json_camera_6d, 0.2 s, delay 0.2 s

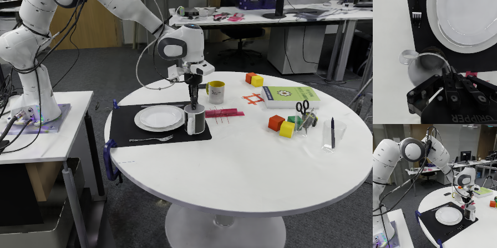R 32 -74 1357, 3 86 50, -8 -50 86, 6. Camera 734, 0 -86 -51
{"arm": {"position": [0.032, -0.074, 1.357], "rotation": [-0.997, 0.060, -0.053, -0.076, -0.499, 0.863], "gripper": 0.006}}

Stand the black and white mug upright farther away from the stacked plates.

{"arm": {"position": [0.029, -0.081, 1.350], "rotation": [-0.997, 0.050, -0.057, -0.075, -0.509, 0.858], "gripper": 0.000}}
